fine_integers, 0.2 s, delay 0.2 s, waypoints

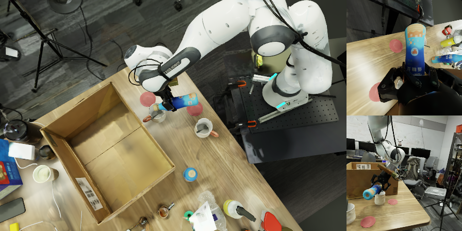R 517 9 153, -43 40 -81, 4 90 43, 59. Camera 570 360 1233, -4 -27 -96, -99 14 0
51749,889,15338,861,-26316,-6071,5941

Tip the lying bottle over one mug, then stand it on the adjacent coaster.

55656,-2293,15203,3958,-28855,-6372,2018
